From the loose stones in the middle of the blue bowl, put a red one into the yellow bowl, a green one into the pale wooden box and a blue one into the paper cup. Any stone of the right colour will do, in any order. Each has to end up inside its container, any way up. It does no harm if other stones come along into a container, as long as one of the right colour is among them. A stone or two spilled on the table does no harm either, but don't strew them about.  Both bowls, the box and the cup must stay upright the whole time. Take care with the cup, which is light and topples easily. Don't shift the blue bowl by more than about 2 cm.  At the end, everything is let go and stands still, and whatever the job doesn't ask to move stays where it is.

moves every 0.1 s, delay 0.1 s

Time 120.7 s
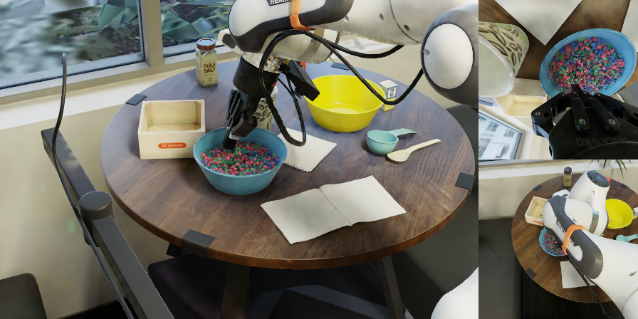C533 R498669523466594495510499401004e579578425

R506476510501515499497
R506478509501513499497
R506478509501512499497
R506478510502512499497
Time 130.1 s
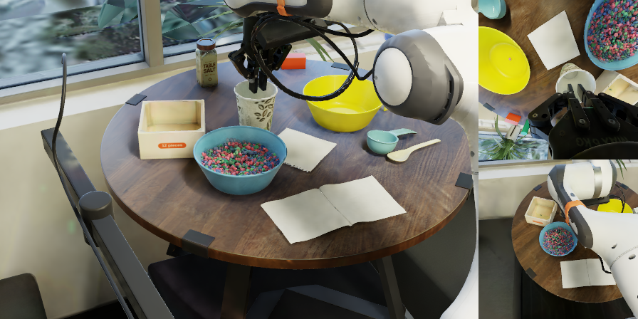C533 R513654555496599510413502450017e570592441

R495451499
R493470500497499501534
R493487502497499501534
R493500504497499501531
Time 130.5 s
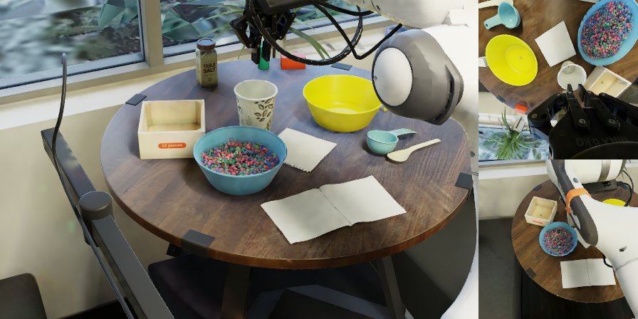C533 R514640554496599511413502450028e570592440

R493506504497499501523
R493506503497498501514
R493504502497498501505
R493500503
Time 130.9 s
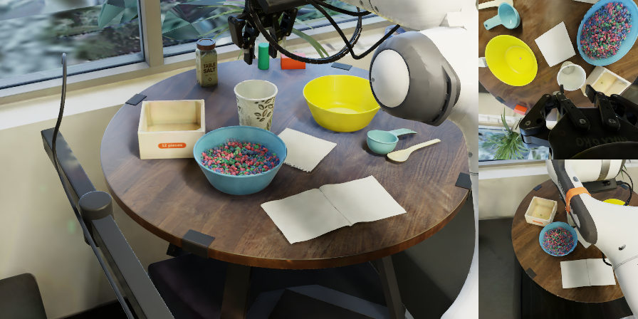C533 R513643553497600508413501450051e569594442

R494494505
R496489506
R498486505
R500489502
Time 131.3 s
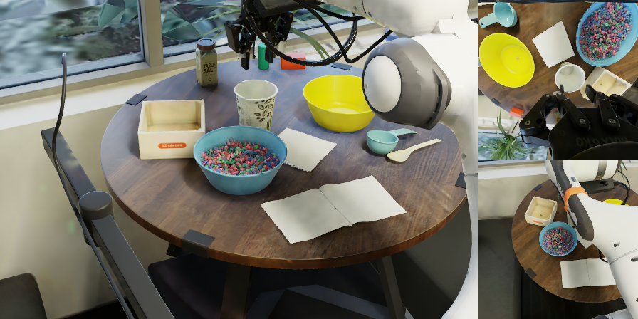C533 R512643555496600507414500449051e568596444

R500494501
hold
R501502499
R501502499
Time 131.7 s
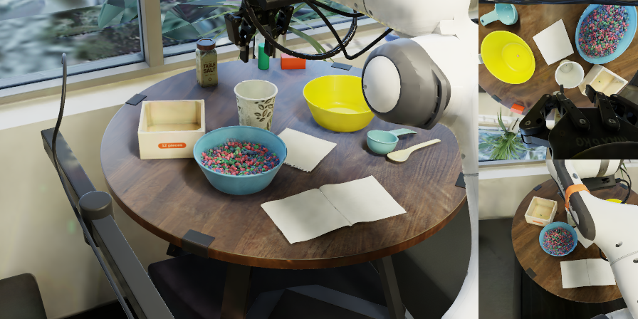C533 R511642555495600507414499449051e568596444

R501502499
R501501499
hold
hold
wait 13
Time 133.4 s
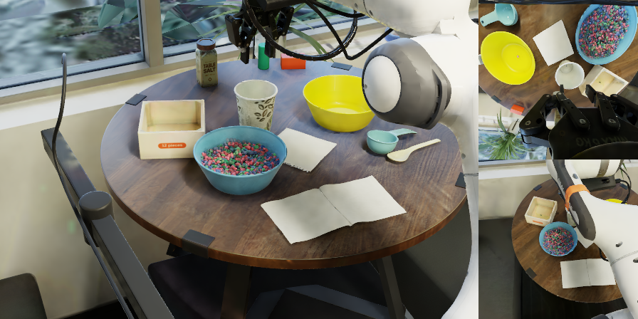C533 R512642555495600507414500449051e568596444

hold
hold
hold
hold
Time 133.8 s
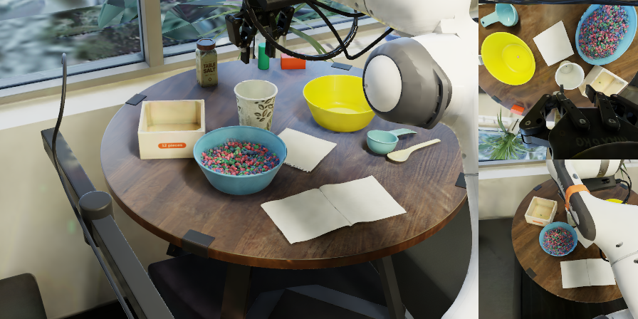C533 R512642554495600507414500449051e568596444

done
